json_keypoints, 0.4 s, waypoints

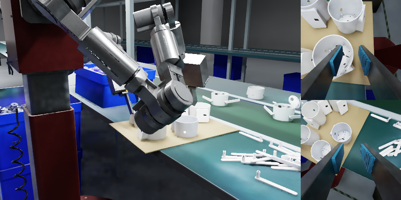R 379 -259 164, 44 24 -87, 42 -91 -4, 32. L 322 -15 78, 2 -52 -85, -100 2 -4, 31. Camera -183 -924 389, 51 82 -25, 85 -53 0
{"right": {"points": [326.0, -287.0, 268.2, 368.0, -235.0, 165.2, 389.8, -282.4, 163.4]}, "left": {"points": [319.6, 47.8, 180.4, 296.4, -14.5, 77.3, 347.6, -15.6, 79.1]}}

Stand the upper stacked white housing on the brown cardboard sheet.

{"right": {"points": [326.1, -287.2, 268.2, 368.1, -235.1, 165.3, 389.7, -281.9, 163.4]}, "left": {"points": [318.9, 47.7, 201.2, 295.8, -14.7, 98.0, 347.7, -15.6, 100.0]}}
